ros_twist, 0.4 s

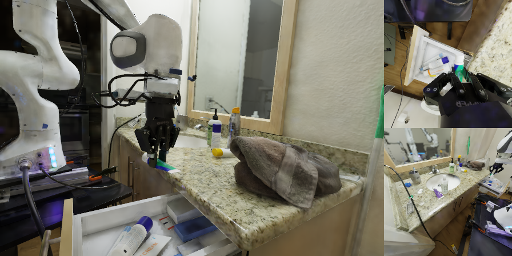R 113 -476 51, -2 2 -100, 100 0 -2, 29. Camera -221 -821 208, 80 58 -14, 59 -80 6

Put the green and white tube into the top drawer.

twist: {linear: {x: -0.145, y: 0.016, z: -0.012}, angular: {x: -0.04, y: -0.03, z: -1.13}}
gripper: {position: 0.000}
